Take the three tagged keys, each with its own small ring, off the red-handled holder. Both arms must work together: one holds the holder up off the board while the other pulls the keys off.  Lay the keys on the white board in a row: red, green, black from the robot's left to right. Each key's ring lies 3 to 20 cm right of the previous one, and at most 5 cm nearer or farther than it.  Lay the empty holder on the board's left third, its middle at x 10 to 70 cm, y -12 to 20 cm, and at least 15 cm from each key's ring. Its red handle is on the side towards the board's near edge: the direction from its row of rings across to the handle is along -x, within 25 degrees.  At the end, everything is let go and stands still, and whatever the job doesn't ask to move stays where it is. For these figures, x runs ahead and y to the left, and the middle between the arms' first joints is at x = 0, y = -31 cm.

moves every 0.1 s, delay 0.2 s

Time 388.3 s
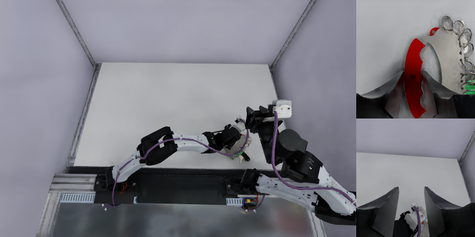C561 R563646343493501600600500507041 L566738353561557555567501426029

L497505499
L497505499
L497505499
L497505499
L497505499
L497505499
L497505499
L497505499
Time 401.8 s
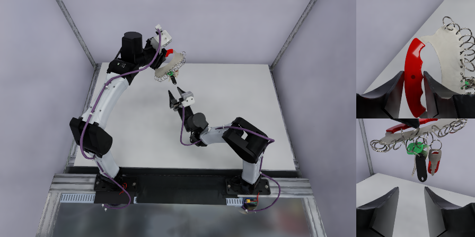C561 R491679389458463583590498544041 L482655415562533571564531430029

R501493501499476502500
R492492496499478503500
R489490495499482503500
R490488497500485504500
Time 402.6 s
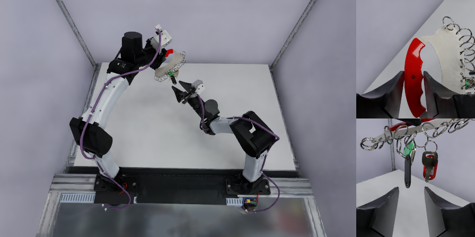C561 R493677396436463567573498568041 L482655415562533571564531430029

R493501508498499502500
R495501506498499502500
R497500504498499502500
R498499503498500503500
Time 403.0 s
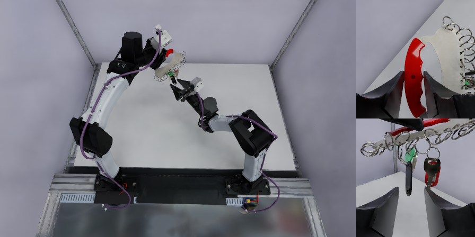C561 R491678397435464567572498569041 L482655415562533571564531430029

R499498503499500503500
R499498503499500503460
R500498503499500503460
R500497502499500503473
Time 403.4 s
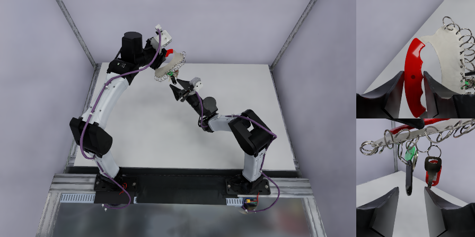C561 R491678398434464566572498570027 L482655415562533571564531430029

R501496501
R501496501
R501497501
R501496501
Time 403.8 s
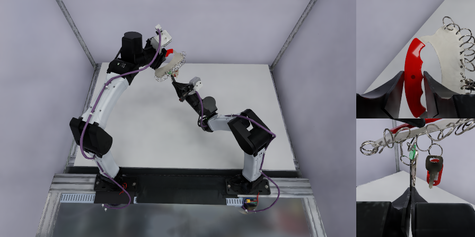C561 R490678398434464566571500571001 L482655415562532571564531430029

R501496501
R501497500
R501497500
R500497499
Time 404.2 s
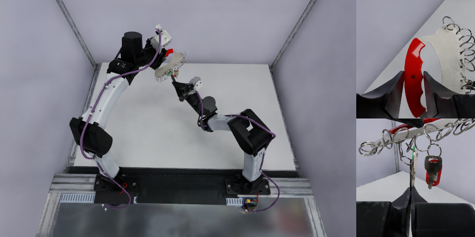C561 R491678398435464567571501570001 L482655416562532572564531430029

R500497499
R500497499
R501498499
R500498499
R500498499
R500498499
R500498499
R500498499
R500498499
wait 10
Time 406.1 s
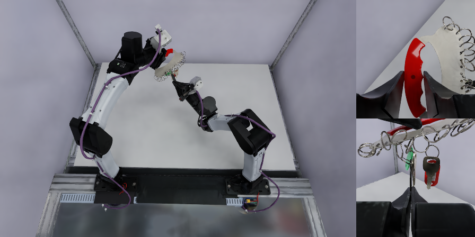C561 R491678398436463567572501570001 L481655416562532572565532430029

hold
R501498491495499504499
R501496482489499509499
R503493474484499514499
R505490469480499517499
R506489469478498518499
R506493472477498517499
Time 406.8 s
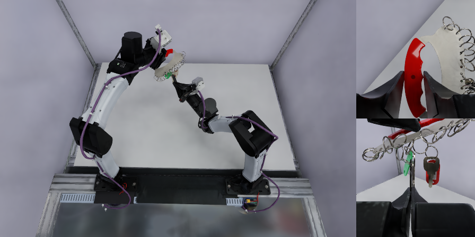C561 R492674394440462570571514569001 L481655415562533572564531430029

R513498477475499516499 L498498502
R517495478475499516499 L495498504501497500490
R523499471480500513499 L491498506501495501490
R529501464486500510499 L488498509502494502490
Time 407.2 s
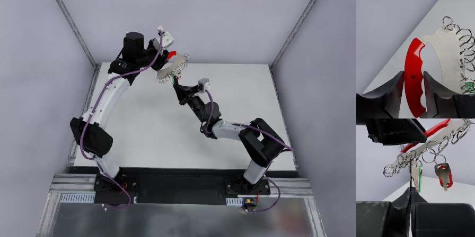C561 R494670387443466575565537566001 L486655413567533567560528426029

R524502470492501507499 L483497512504493503490
R525500470497502506499 L475494519506490504490
R522504472498502504499 L472492523508489504490
R523511469498501503499 L470490526509487505490
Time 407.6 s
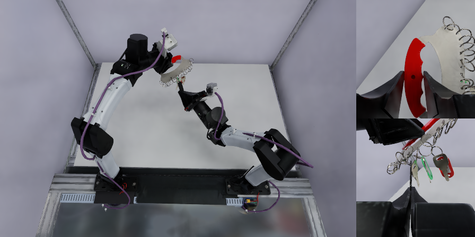C561 R499670379445470578562548562001 L490657408571536560556522420029

R520504475500501503499 L467487530512486505490
R519505478500502503499 L462483538515484505490
R517505480500502503499 L457480543517482505490
R518506479499502502499 L455480545518480506490
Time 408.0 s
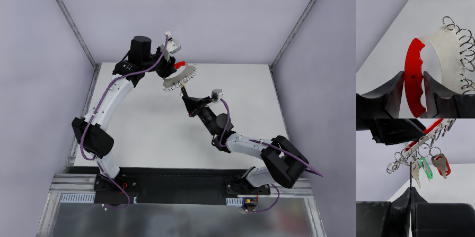C561 R503672373444471578562548562001 L494660403575539553551515415029

R518505480 L453479548519479506490
R516506482 L452478551520478506490
R510510486 L471483531513487503490
R506519490496500498499 L502490506506499501490
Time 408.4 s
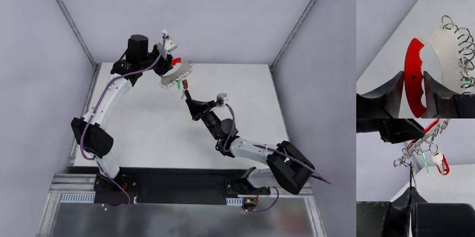C561 R508669368447466578561549563001 L481657414563536569564527428029

R505525491495500496499 L520495492501506499490
R505523491495500496499 L519499490499507498490
R503519493495500497499 L512501492498505498490
R502516495495500497499 L505503496497503498490
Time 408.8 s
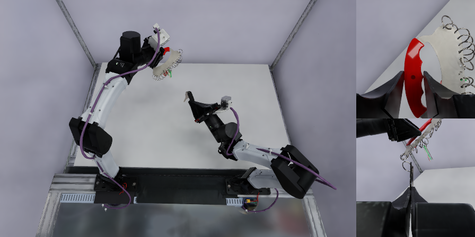C561 R510670366448465578560549563001 L480654416559532574566534433029

R500517497495500497499 L501504497497502498490
R500519497495500496499 L501503498497501499490
R500520498495500496499 L500503498
R499520498495500496499 L500503499
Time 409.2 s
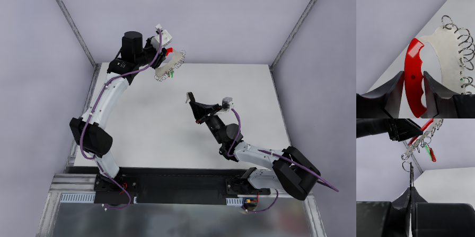C561 R510669365448464577560549563001 L482654416561532572564533431029

R499518498495500496499 L499504499
R499513499496500497499 L499504499
R500509500497500498499 L499504499
R500505501 L499503500
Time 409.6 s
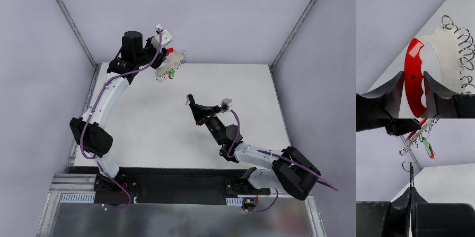C561 R510673364447468578561550562001 L482654415562532572564532430029

R500503501
hold
hold
hold
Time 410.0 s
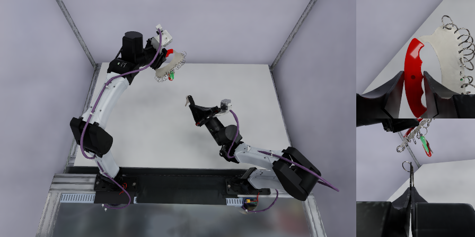C561 R510674364447470579561550561001 L482655415562534571564531430029

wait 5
R510511505495501495499
R519522510489502491499
R520524510488501490499
R523530511485501488499
R520539511483499486499
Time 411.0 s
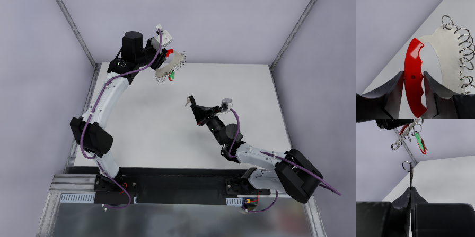C561 R515676367448476582565551556001 L482655415562534571564531430029

R515539509483498487499
R517538509483498487499
R518535509482498487499
R516525508486498489499
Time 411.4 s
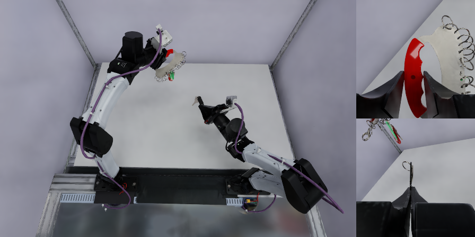C561 R522687370449495586573551546001 L482655415562534571564531430029

R519522511486499489499
R518521510486498488499
R516517510489498489499
R519521512487498487499
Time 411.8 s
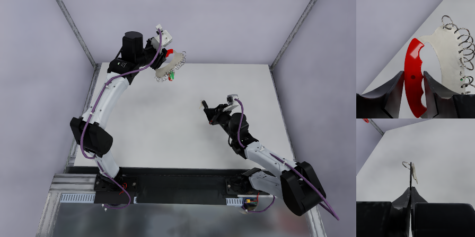C561 R529697373451515586579550536001 L482655415561534571564531430029

R520528512485497486499
R518524511487497487499
R520525512487498487499
R520526511486497486499
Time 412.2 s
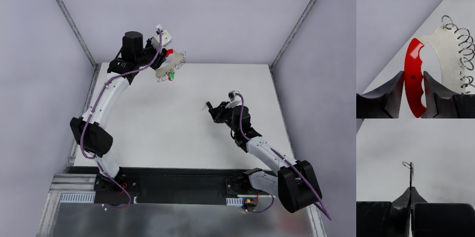C561 R537705377456533583585546526001 L482655415561534571564531430029

R518520511489497488499
R522522513488498487499
R523525512487498486499
R519520512489497488499
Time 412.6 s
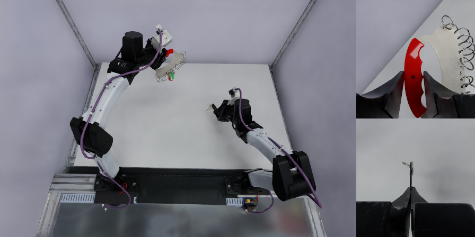C561 R544714380461549578589540519001 L482655415561534571564531430029

R520524511488498488499
R519526507488497488499
R514519507491497490499
R512519505495498493499
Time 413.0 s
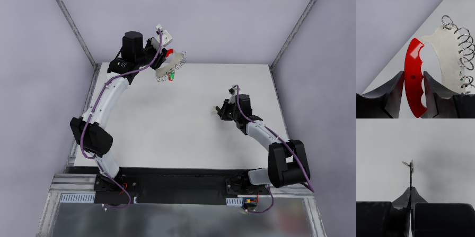C561 R550723382467564570593533514001 L482655415561534571564531430029

R509516503499498495499
R508517502501498497500
R507515502501498497499
R505515501
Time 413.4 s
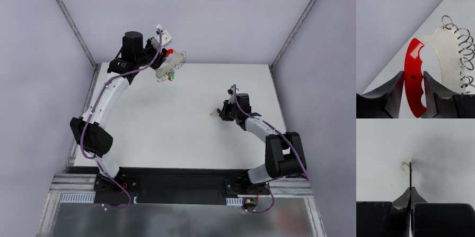C561 R552728382470569566595530513001 L482655415561534571564531430029

R503510503503498499499
R503509503503498499499
R503510503503498499499
R502510503503498499499
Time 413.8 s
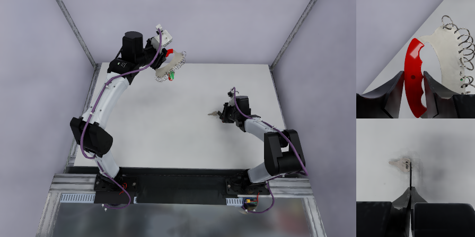C561 R553732381470570565595529512001 L482655415561533571564531430029

R502509503503498499499
R502509502502498499499
R501506503502498499499
R501503504502498499499
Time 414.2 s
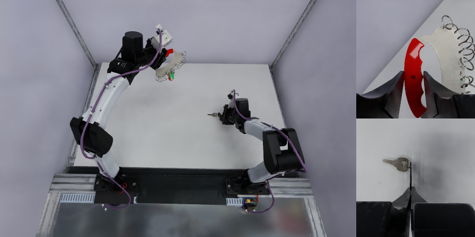C561 R554735381471570565595529512001 L482655415561533571564531430029

R501503503502498499531
R501502502502498499531
R501502502502498499526
R501502502
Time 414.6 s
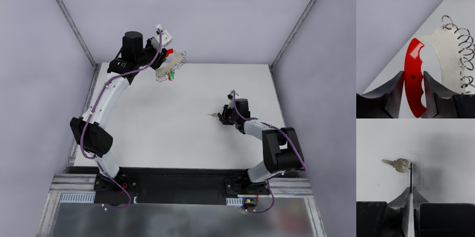C561 R554736381471569566595529512029 L482655415561533571564531430029

R501502502
R501501501
hold
hold
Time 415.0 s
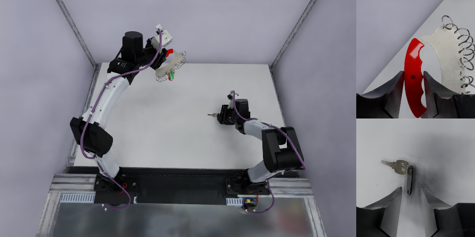C561 R554736382471569567595527514031 L482655415561533571564531430029

hold
hold
hold
hold
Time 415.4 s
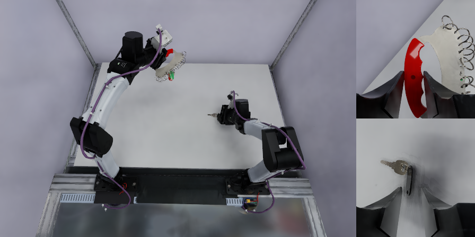C561 R554736382470568566595527515031 L482655415561533571564531430029

R502484494499500500509
R505468487499500500509
R497455487504499501506
R489444491511497502500
R474446499517494504500
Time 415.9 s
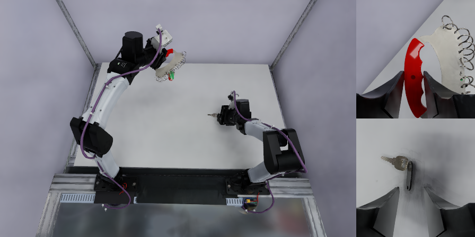C561 R555732379470569566595528514039 L482655415561533571564531430029

R463455503519492504500
R455460505521491505500
R454460508523492506500
R456455511526495507500
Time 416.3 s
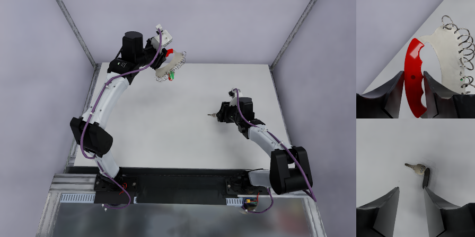C561 R546718379462555574592527528039 L482655415561533571564531430029

R457448514528496508500
R457444515530496509500
R458442515530496510500
R458444515530496510500
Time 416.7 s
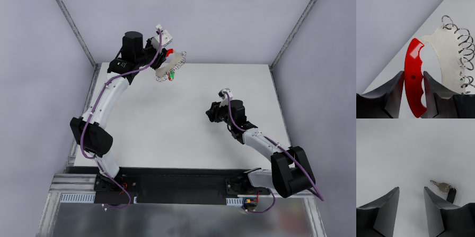C561 R532709380451537579587523543039 L482655415561533571564531430029

R457448514529495509500
R457450514529495508500
R457446513530495508500
R457439514532495509500
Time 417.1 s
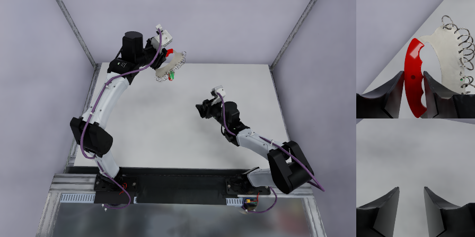C561 R519699383442514580581518555039 L482655415561533571564531430029

R457432514534494510500
R459431516533495512500
R462434515531495513500
R465439517527496515500
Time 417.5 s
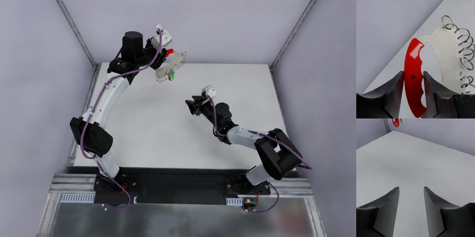C561 R507690387436492576576507564039 L482655415561533571564531430029

R467441519525495517500
R477452513519496514500
R486463504513497510500
R493472496508498507500
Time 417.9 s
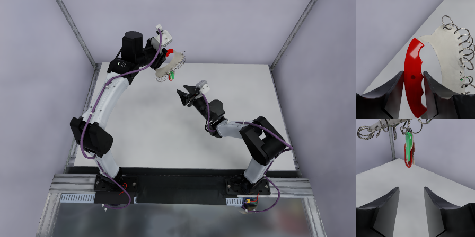C561 R497680394435470570573501568039 L482655415561533571564531430029

R495475496506499505500
R495479497504499504500
R494482497503499504500
R495484497503499504500
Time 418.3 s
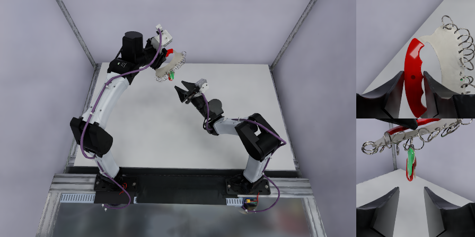C561 R497677394436465568573500569039 L482655415561533572564531430029

R497488498502499503500
R500493499
R501497501
R501498501
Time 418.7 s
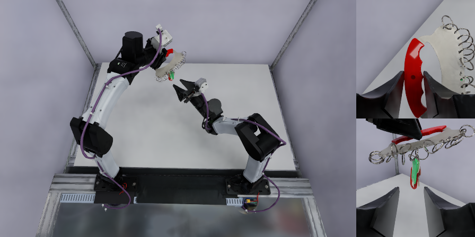C561 R495673393436462566572500570039 L482655415561533572564531430029

hold
hold
hold
hold
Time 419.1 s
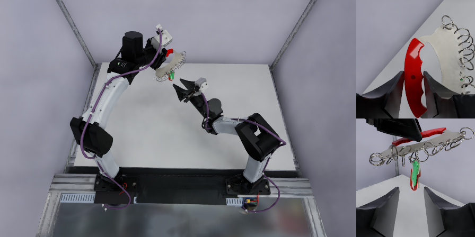C561 R495673393436461566572500570039 L482655415561533572564531430029

R496503505
R493505510
R491506511
R489514513
